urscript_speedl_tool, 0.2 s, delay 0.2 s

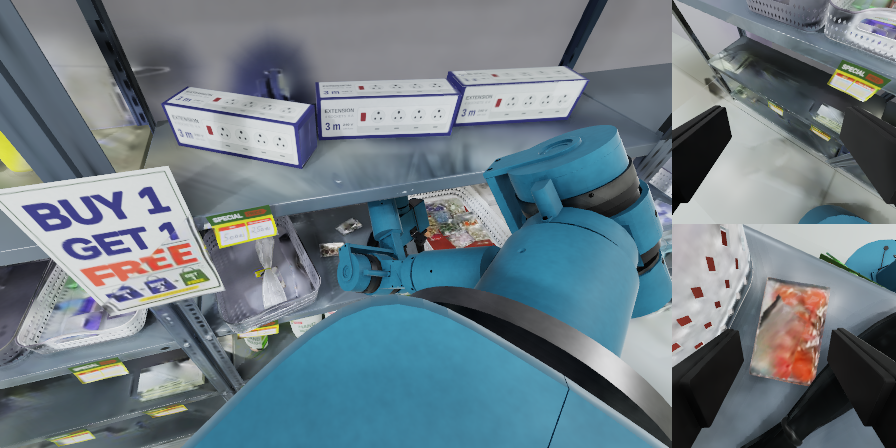R 228 740 583, 32 89 -32, -75 3 -66, 55. L -563 655 37, -59 62 52, 66 0 75, 72. Base. Head -49 46. Camera 772, 0 72 69, 100 0 0

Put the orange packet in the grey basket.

speedl(in_tool([-0.004, -0.001, 0.010, 0.01, -0.10, -0.03]), a=5) # right
rq_move(58) # right
speedl(in_tool([0.000, 0.000, 0.000, 0.00, 0.00, 0.00]), a=5) # left
rq_move(0) # left
set_base([0.000, 0.000, 0.00])
set_head([0.00, 0.00])
